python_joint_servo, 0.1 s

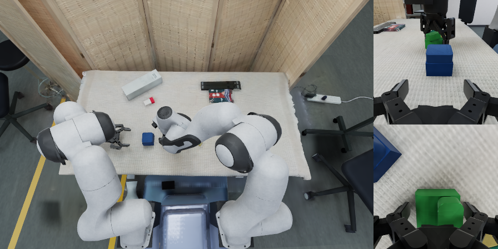R joints 6 31 31 -126 -32 150 -31, 422 93 18, 0 0 -100, 73 -68 0, 85. L joints 12 41 26 -120 -62 85 124, 412 328 47, 3 -94 -34, -100 -4 0, 85. Camera 36 4 1104, 40 -1 -92, 0 -100 1
right.servo_j([0.106, 0.544, 0.534, -2.203, -0.551, 2.614, -0.544])
right.gripper.move(0.085)
left.servo_j([0.204, 0.710, 0.458, -2.099, -1.076, 1.483, 2.161])
left.gripper.move(0.085)

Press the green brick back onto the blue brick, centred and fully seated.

right.servo_j([0.104, 0.537, 0.536, -2.208, -0.550, 2.611, -0.544])
